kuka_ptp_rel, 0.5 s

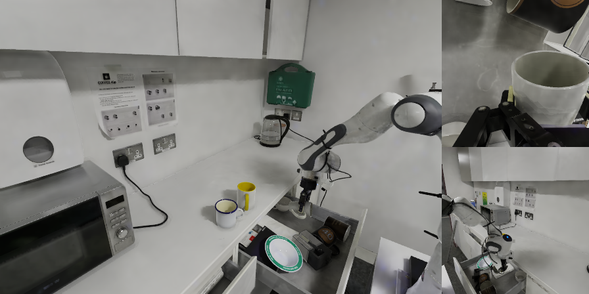R joints -24 20 0 -127 24 137 -46, 484 -162 -67, -2 30 -95, -6 95 30, 68. Camera 247 775 612, 59 -72 -36, -78 -63 0

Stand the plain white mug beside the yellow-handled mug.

PTP_REL {A1 -1.17, A2 2.95, A3 -1.26, A4 10.84, A5 4.73, A6 -17.84, A7 14.28}
GRIP(28.3)
